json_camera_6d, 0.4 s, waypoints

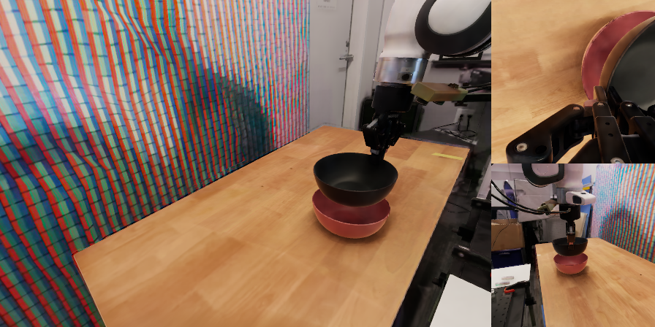R 310 -12 573, -5 93 36, -86 14 -48, 3. Camera 416, -8 -90 -43
{"arm": {"position": [0.310, -0.012, 0.573], "rotation": [0.500, 0.332, -0.800, -0.864, 0.138, -0.484], "gripper": 0.003}}

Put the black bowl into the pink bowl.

{"arm": {"position": [0.314, 0.017, 0.587], "rotation": [0.503, 0.333, -0.798, -0.862, 0.132, -0.489], "gripper": 0.000}}
